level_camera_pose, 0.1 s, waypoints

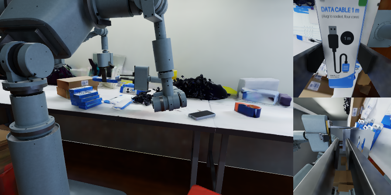R -157 172 1145, -96 -4 26, -3 100 3, 13. L -268 196 1176, 0 100 0, -26 1 -97, 62. Camera 382, 0 26 96, 100 0 0
R461543536404496526497600503013 L433549544500600500474501403062

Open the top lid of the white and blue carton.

R466545535404497527498600501035 L433549544501600500475500403048
